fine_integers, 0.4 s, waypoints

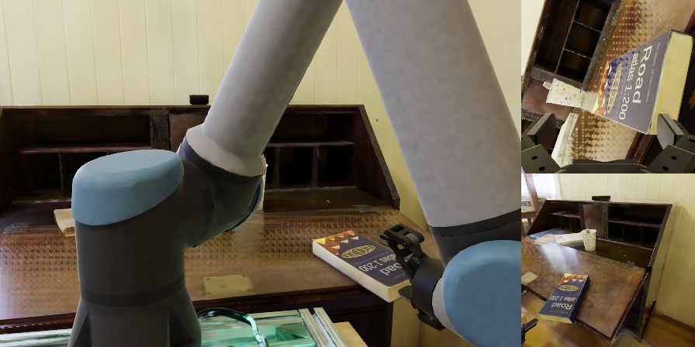R 99 -378 22, 99 1 -13, -11 -37 -92, 85. Camera -480 -62 280, 97 -17 -18, -18 -98 0
9902,-37803,2202,-15966,10711,-13920,8488

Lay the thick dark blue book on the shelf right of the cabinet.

9529,-38256,-2332,-11056,11644,-13011,8499
